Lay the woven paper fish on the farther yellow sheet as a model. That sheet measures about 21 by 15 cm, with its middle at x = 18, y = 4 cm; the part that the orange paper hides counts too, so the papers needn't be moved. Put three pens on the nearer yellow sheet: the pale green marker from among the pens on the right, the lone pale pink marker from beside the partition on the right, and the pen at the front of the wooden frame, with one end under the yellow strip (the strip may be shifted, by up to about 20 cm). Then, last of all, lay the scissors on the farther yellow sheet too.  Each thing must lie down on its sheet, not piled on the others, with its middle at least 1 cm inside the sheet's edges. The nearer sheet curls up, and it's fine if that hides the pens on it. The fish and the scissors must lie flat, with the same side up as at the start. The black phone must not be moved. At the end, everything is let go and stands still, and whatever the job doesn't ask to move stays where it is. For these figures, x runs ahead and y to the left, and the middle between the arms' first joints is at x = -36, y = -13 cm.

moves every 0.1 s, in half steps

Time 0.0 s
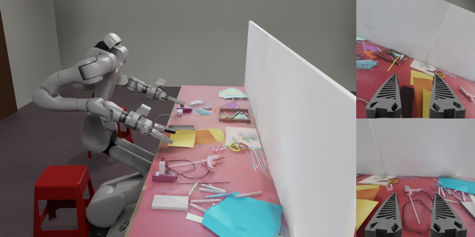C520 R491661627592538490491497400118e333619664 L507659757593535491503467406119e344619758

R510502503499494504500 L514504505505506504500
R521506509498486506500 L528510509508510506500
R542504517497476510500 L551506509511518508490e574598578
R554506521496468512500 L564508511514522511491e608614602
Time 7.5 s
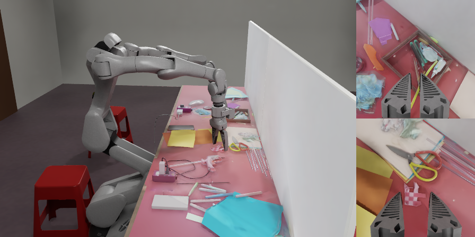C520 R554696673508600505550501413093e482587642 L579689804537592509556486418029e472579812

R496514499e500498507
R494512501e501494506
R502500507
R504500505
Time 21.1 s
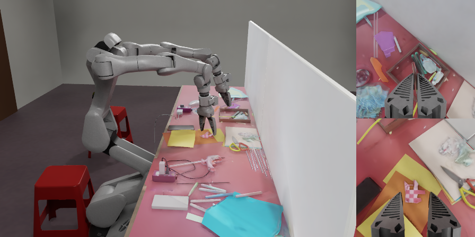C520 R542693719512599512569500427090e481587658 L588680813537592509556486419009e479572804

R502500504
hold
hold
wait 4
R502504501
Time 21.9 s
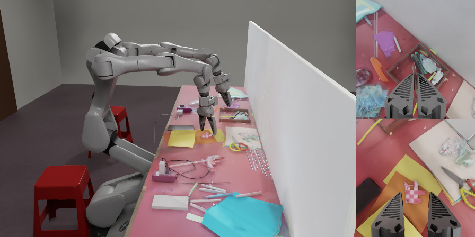C520 R543693720513598512568500427090e481587658 L587680813537592509556485419008e479572804

R502506501500498500500
R500508503
R500508503499496502500
R500510503
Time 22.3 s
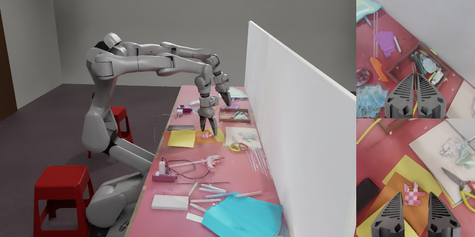C520 R544694720513598512570500428090e480589660 L587680813537592509556485419008e479572804

R496510502499496502500
R496510499
R498510499500496500500
R500510500
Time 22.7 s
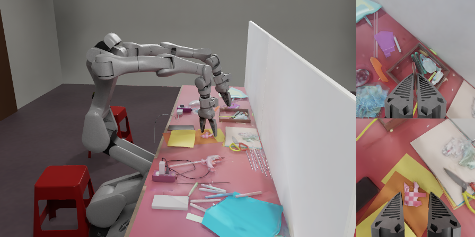C520 R544696720512599512572500430090e480590661 L587680813537592509556485419008e479572804

R499510502
R500508500
R499508502
R500506500
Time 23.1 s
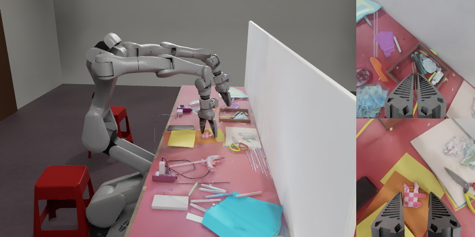C520 R544698721512599512572500430090e480591662 L587680813537592509556485419008e479572804

R500506500
R500504500
hold
R500502500
R500504500
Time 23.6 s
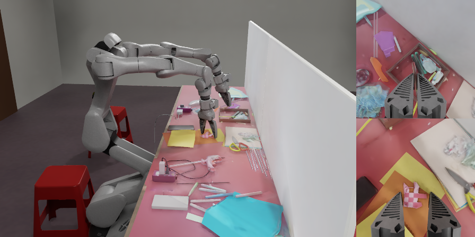C520 R544698721512599512572500430090e479591662 L587680813537592509556485419008e479572804

R500504500
hold
R500502500
R500504500
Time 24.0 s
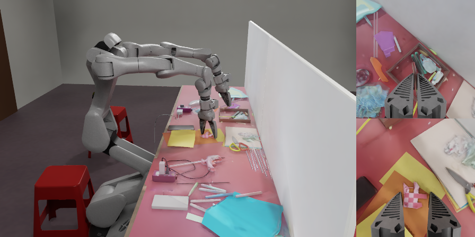C520 R544699721512599512572500430090e479591662 L587680813537592509556485419008e479572804

R500504500
hold
R500504500
R500504500
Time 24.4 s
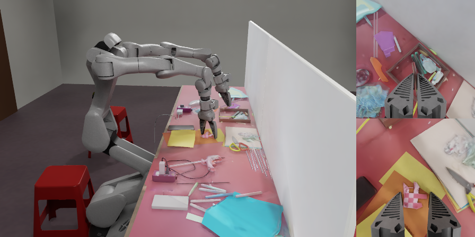C520 R544699721512599512572500430090e479592663 L587680813537592509556485419008e479572804

R500500500
hold
R500498500
R500496500
R500494500
R498494499
R498494499
R500494500
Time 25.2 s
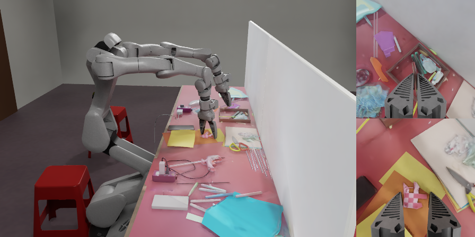C520 R543699721512599512572500430090e479592662 L587680813537592509556485419008e479572804

R503494500
R503494500
hold
hold
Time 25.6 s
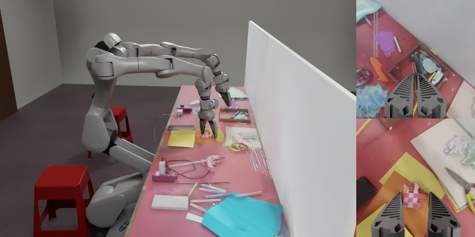C520 R544699721512599512572500430090e479591662 L587680813537592509556485419008e479572804

hold
hold
hold
R498502499
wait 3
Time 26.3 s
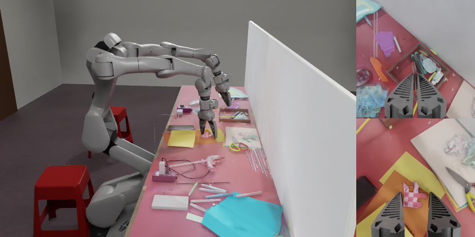C520 R543699720512599512572500430090e479591662 L587680813537592509556485419008e479572804

hold
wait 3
R499500502500500500477
R500500500500500500477
R500500500500500500489
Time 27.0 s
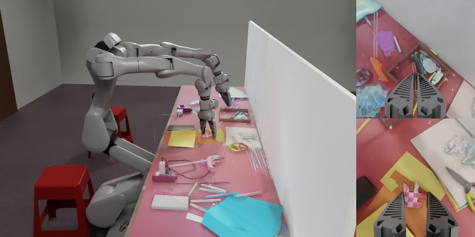C520 R543699721512599512572500430077e479591662 L587680813537592509556485419008e479572804

R500500500500498500491
R500500500500498500492
R501500498500500500492
R502486501
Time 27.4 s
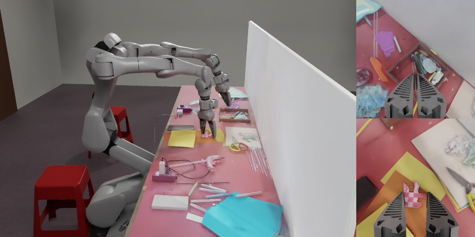C520 R543698721512599513572500431076e479591662 L587680813537592509556485419008e479572804

R500472507
R494476538504500495490
R488488566508500493490
R484498574510500493490
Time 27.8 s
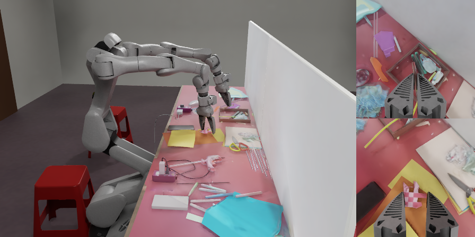C520 R543694729516598515572499430076e479590663 L587680813537592509556485419008e479572804

R485504569508500493490
R485518544e492528511
R487528520e492532511
R490528500500500503514
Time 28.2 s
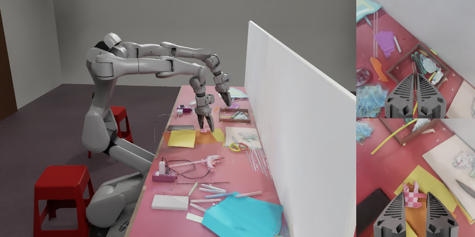C520 R542696736519597518572499430077e479593664 L587680813537592509556485419008e479572804

R490514500500500503514
R493506502500500503511
R493504502
R492506501
